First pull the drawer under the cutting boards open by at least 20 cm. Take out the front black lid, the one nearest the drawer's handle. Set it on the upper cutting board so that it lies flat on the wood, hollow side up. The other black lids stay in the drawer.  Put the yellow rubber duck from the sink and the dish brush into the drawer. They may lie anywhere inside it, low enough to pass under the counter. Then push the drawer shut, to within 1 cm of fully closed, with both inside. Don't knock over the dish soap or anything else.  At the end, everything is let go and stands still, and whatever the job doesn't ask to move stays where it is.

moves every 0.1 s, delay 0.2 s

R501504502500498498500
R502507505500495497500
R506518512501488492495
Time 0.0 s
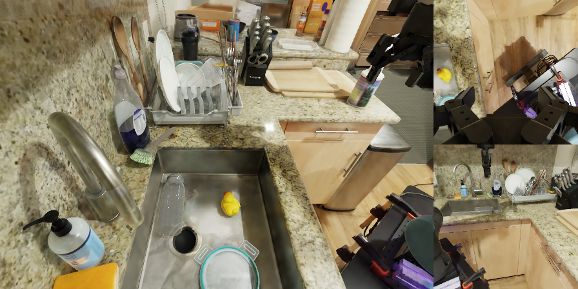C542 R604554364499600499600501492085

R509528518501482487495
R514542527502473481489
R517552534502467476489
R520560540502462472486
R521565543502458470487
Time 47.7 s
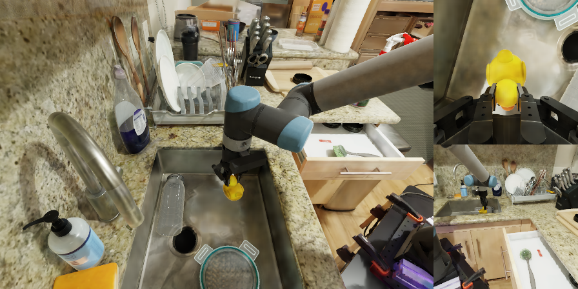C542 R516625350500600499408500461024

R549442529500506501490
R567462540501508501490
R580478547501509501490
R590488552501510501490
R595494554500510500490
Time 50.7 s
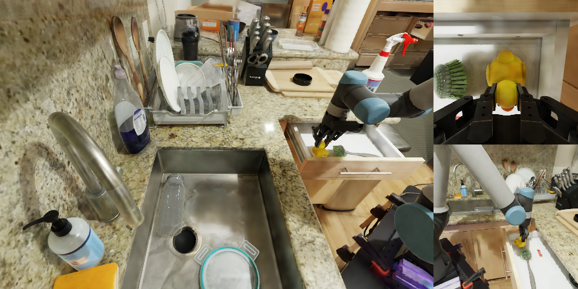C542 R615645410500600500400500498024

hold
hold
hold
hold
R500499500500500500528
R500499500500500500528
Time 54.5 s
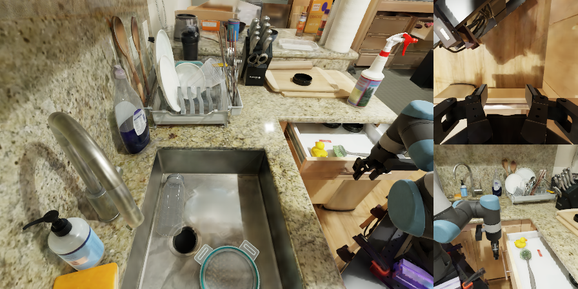C542 R639648368500600504400500498052

R499509516503500500500
R499505521505500500500
R499503526506500501500
R498503541512500501500
R498503555516500501500
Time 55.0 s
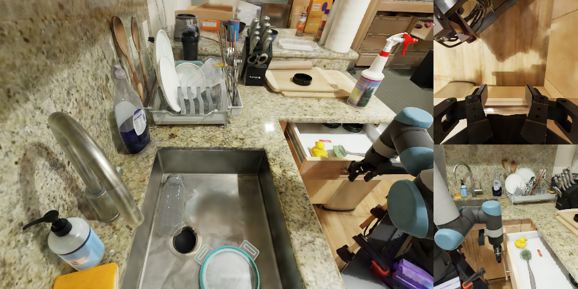C542 R639652372500600507400500498052

R498503570521500501500
R498503581525500500500
R498503587527500500500
R498503591528500500500
R498503592529500501500
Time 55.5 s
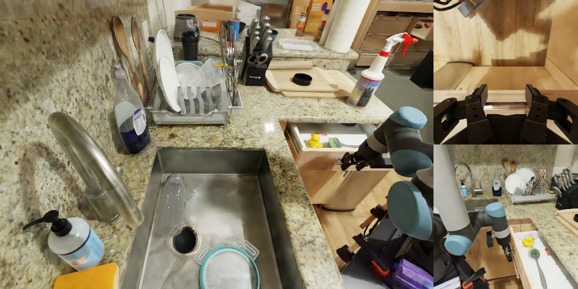C542 R638652390500596526400500498052

R498503592529500501500
R498503586527500501500
R498503580524500501500
R498502569519500500500
R498502561515500500500
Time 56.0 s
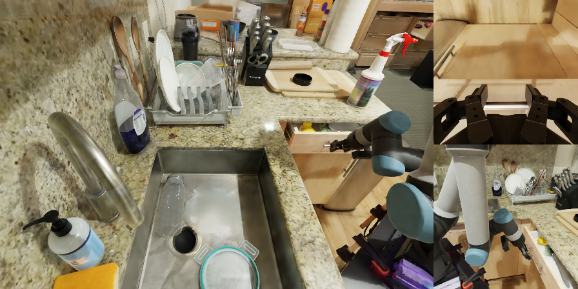C542 R638653417499585553400500499052

R498502549510500500500
R498502540507499500500
R498502531504499501500
R498501524
R498501516
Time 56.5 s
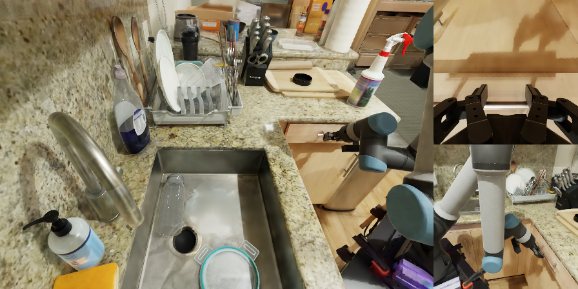C542 R638653433499577563400500498052

R498501511
R498501506
R498501504
R498501503
R498501502
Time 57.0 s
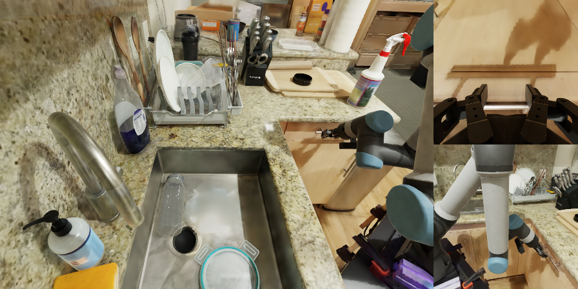C542 R638653436499577564400500498052

R498501502
R498501501
hold
hold
hold
hold
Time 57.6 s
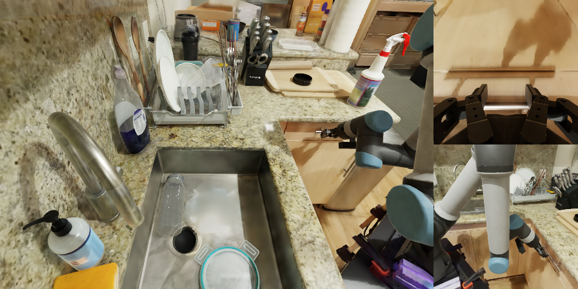C542 R637653437498577564400499498052

hold
R501498495
R501495491
R501488478500501499516
R501480467500501499516
R502474457501501499529
R502470451501500499529
R502473456501500500523
R502477464501500500517
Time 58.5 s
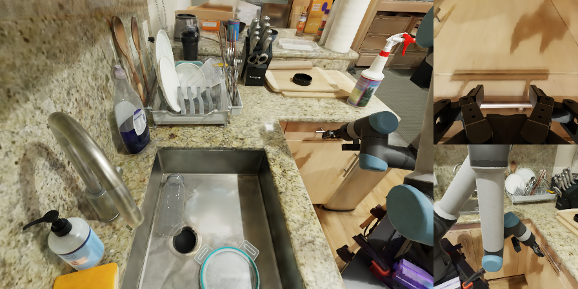C542 R637649428498577564400499498068

R502484476500500500508
R502490485
R502493492
R502496496
R502497498
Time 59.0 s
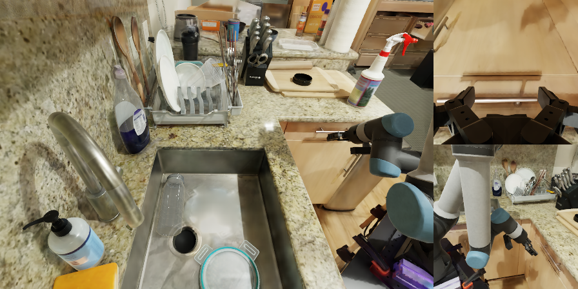C542 R637644420498577564400499498085

R502498499
R501498499
R501499500
hold
hold
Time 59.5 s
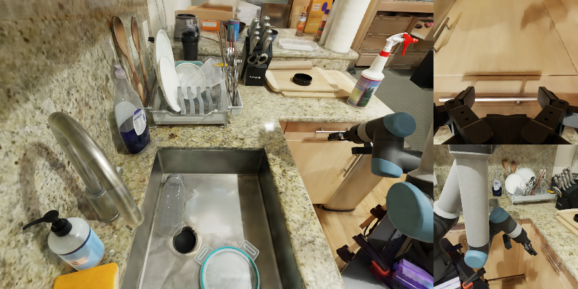C542 R637643419498577564400499498085

hold
hold
hold
hold
hold
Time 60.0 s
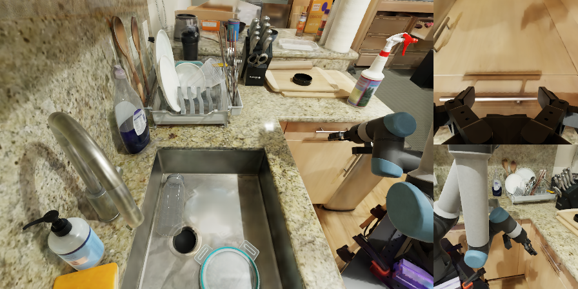C542 R637643419498577564400499498085

hold
hold
hold
hold
hold
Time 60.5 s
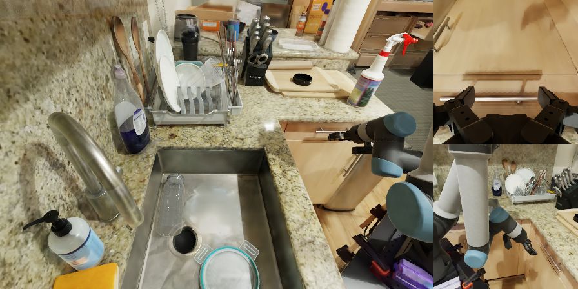C542 R637643420498577564400500498085

hold
hold
hold
hold
hold
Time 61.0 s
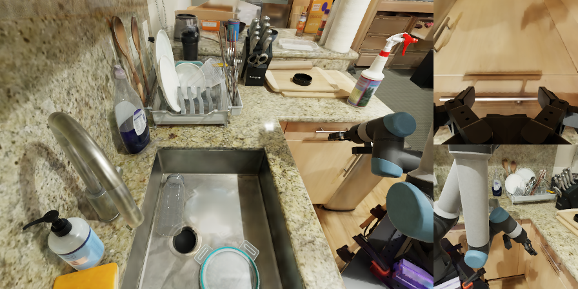C542 R637643420498577564400500498085

done
